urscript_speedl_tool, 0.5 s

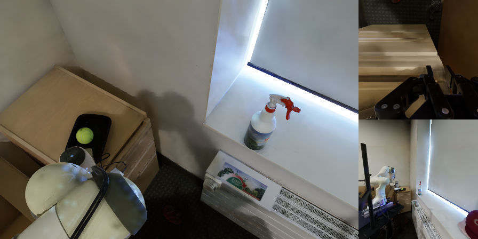R -324 1047 326, -9 99 6, -53 0 -85, 27. Camera 1024, 0 85 52, 100 0 0

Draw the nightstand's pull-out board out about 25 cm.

speedl(in_tool([0.164, 0.000, -0.018, 0.00, 0.00, 0.00]), a=5)
rq_move(255)
